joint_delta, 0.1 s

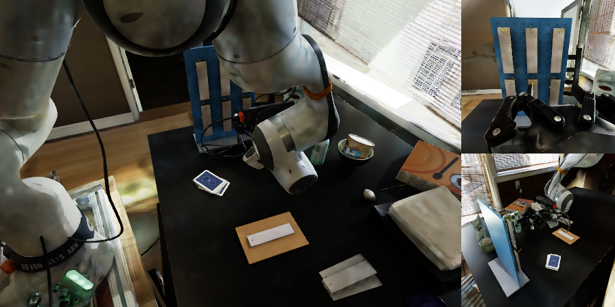R joints -31 40 23 -122 85 104 21, 558 176 213, 24 97 0, 97 -24 2, 80. Camera 160 -400 626, 37 66 -65, 86 -51 -2

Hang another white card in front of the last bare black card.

R496479498477495488511501
